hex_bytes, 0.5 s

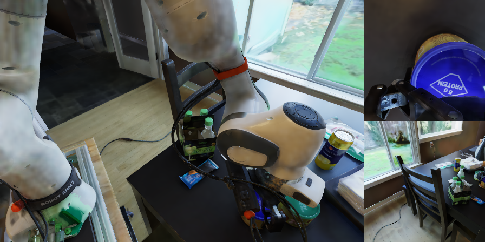R 199 551 252, 0 100 0, -5 0 100, 89. Camera 575, -2 65 76, 100 3 0

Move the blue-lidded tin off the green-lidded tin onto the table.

71B7FF7A47FD808806000
